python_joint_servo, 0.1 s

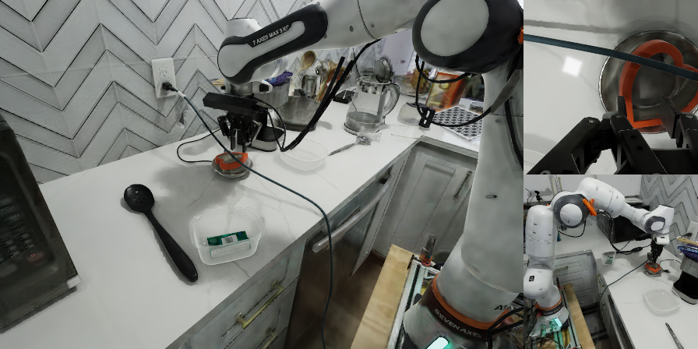R joints -11 18 5 -98 0 116 70, 639 -64 92, -2 3 -100, 97 23 -2, 37. Camera 159 515 477, 47 -70 -54, -81 -59 6
arm.servo_j([-0.191, 0.307, 0.091, -1.715, 0.002, 2.017, 1.215])
arm.gripper.move(0.037)

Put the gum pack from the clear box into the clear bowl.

arm.servo_j([-0.187, 0.286, 0.088, -1.681, 0.005, 1.960, 1.252])
